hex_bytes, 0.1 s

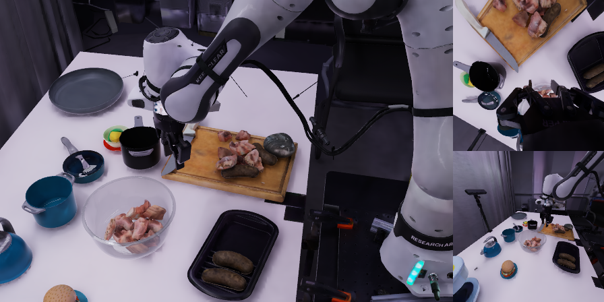R -131 818 903, -1 100 3, 55 3 -83, 54. Camera 970, 0 66 75, 100 0 0

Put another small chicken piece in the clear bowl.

8897D07F48078097B0631
